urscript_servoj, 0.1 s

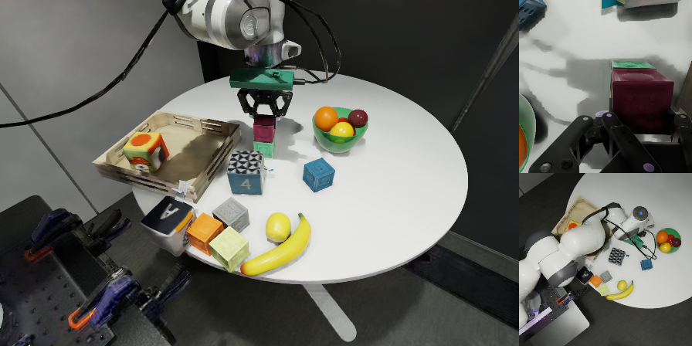R joints -2 43 -3 -94 2 136 -31, 688 -46 91, 0 0 -100, -45 89 0, 48. Camera 207 -415 478, 56 46 -69, 61 -79 -3
servoj([-0.0301, 0.7425, -0.0446, -1.6325, 0.0377, 2.3790, -0.5438])
rq_move(116)

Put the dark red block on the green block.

servoj([-0.0304, 0.7378, -0.0442, -1.6407, 0.0372, 2.3811, -0.5455])
rq_move(212)
